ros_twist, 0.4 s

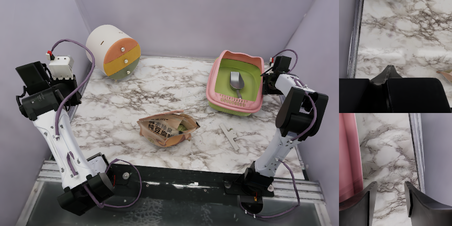R 454 -463 90, 53 -39 -75, -19 -92 34, 45. L 213 386 284, 81 7 -58, 10 -100 2, 0. Camera -184 27 827, 54 3 -84, 7 -100 1

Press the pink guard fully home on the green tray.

right_twist: {linear: {x: -0.005, y: -0.004, z: -0.020}, angular: {x: -0.01, y: 0.01, z: 0.00}}
right_gripper: {position: 0.046}
left_twist: {linear: {x: 0.000, y: 0.000, z: 0.000}, angular: {x: 0.00, y: 0.00, z: 0.00}}
left_gripper: {position: 0.000}
